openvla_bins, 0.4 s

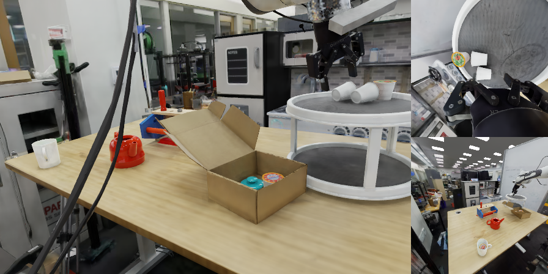R 339 -137 681, 35 83 44, -89 44 -12, 80. Camera 326, -8 -95 -30

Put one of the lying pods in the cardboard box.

133 140 135 128 128 128 229
